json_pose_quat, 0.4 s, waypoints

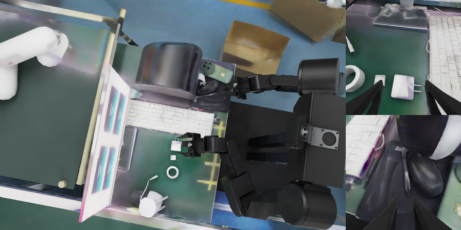R 227 -209 55, 70 20 -69, 27 -96 -1, 22. L 393 81 81, 81 15 -57, 18 -98 -1, 61. Camera 424 126 1260, 2 -15 -99, -98 -19 1
{"right": {"position": [0.227, -0.209, 0.055], "rotation": [0.057, -0.910, -0.124, -0.392], "gripper": 0.022}, "left": {"position": [0.393, 0.081, 0.081], "rotation": [0.045, -0.882, -0.080, -0.463], "gripper": 0.061}}

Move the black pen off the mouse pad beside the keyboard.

{"right": {"position": [0.229, -0.208, 0.046], "rotation": [0.057, -0.911, -0.125, -0.389], "gripper": 0.023}, "left": {"position": [0.395, 0.081, 0.081], "rotation": [0.047, -0.880, -0.082, -0.465], "gripper": 0.062}}
